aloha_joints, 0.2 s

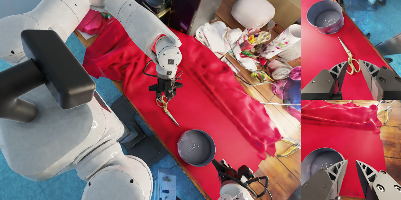R joints 8 34 -25 -124 71 48 4, 285 -441 118, 50 5 -87, 9 -100 0, 23. L joints 3 -63 15 -106 -37 34 -50, 274 -61 102, -23 -35 -91, -86 51 2, 39. Camera 107 -161 758, 16 21 -96, 78 -62 0
[0.056, -1.093, 0.264, -1.847, -0.645, 0.585, -0.868, 0.44, 0.141, 0.597, -0.438, -2.159, 1.248, 0.834, 0.067, 0.25]

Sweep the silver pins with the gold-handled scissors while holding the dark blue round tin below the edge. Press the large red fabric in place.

[0.042, -1.079, 0.257, -1.855, -0.643, 0.587, -0.878, 0.44, 0.111, 0.583, -0.404, -2.148, 1.259, 0.830, 0.072, 0.27]
